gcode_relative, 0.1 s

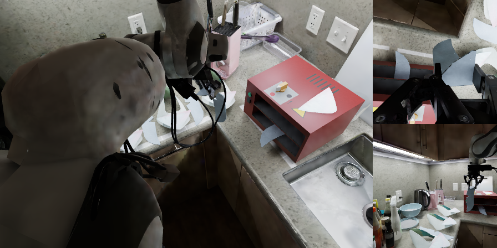R 542 -141 310, 18 -15 -97, 74 67 3, 43. Camera -11 -174 862, 60 13 -79, 8 -99 -10

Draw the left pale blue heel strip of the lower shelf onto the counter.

G91 G1 X-3.3 Y14.3 Z-0.2 A0.3 B0.1 C1.7 S4.3
